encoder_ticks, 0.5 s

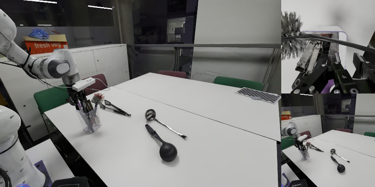R joints 26 -18 1 -158 0 142 -82, 348 176 200, 3 1 -100, -94 -33 -3, 30. Camera 105 -588 587, 65 64 -42, 68 -73 -6
2342,1841,2061,255,2051,3663,1110,30

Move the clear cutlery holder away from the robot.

2341,1891,2065,240,2048,3725,1125,30
